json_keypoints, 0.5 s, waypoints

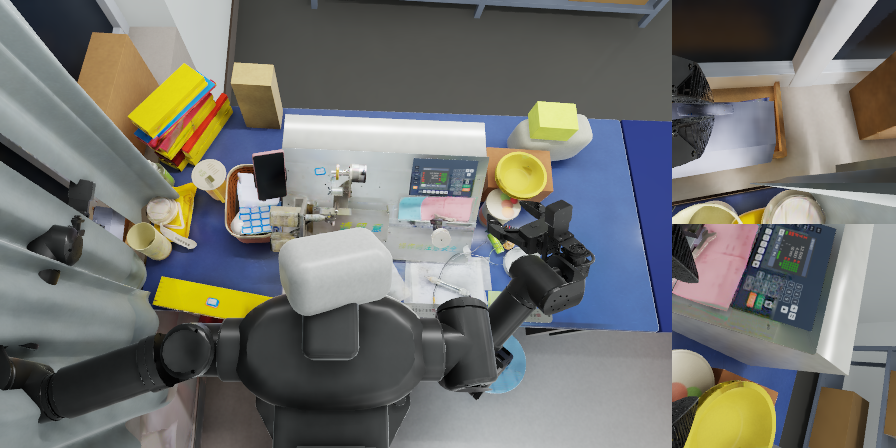R 374 -445 213, 75 31 -58, 37 -93 -1, 92. L 326 640 179, 38 30 -87, -5 -94 -35, 9. Camera -33 -6 1297, 32 0 -95, 0 -100 0
{"right": {"points": [284.0, -482.2, 282.4, 353.4, -392.8, 213.6, 395.2, -497.1, 212.0]}, "left": {"points": [279.7, 603.6, 284.1, 325.1, 626.6, 174.5, 326.6, 653.3, 184.4]}}

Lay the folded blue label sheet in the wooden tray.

{"left": {"points": [279.3, 605.3, 272.5, 324.8, 632.6, 164.4, 325.8, 651.4, 171.4]}}
